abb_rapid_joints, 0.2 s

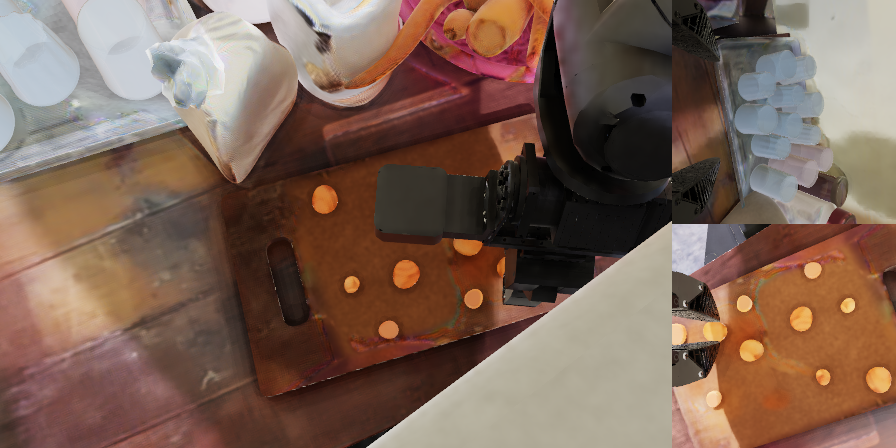R joints 69 -156 -35 -129 -119 30 -31, 228 -138 32, 0 0 -100, 91 -42 0, 19. L joints 21 9 29 -154 -13 74 -55, 370 333 184, 78 -23 -59, -26 -96 2, 92. Camera 162 49 835, 19 -7 -98, -35 -94 0
T_ROB_R: MoveAbsJ [68.6,-156.4,-35.1,-128.7,-119.1,30.3,-31.1], vmax, fine, tool0;
T_ROB_R: g_MoveTo 18.6;
T_ROB_L: MoveAbsJ [20.6,8.9,28.8,-154.2,-12.9,74.0,-54.8], vmax, fine, tool0;
T_ROB_L: g_MoveTo 92.4;

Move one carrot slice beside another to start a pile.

T_ROB_R: MoveAbsJ [66.0,-156.3,-36.4,-129.3,-121.2,31.8,-30.4], vmax, fine, tool0;
T_ROB_R: g_MoveTo 11.0;
